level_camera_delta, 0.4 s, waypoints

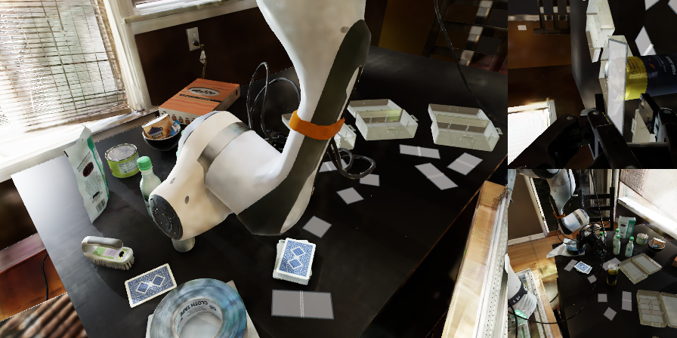R 62 385 561, 55 26 79, -17 96 -21, 39. Camera 546, -2 60 80, 100 3 0

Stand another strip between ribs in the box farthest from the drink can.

R499504500510503490501
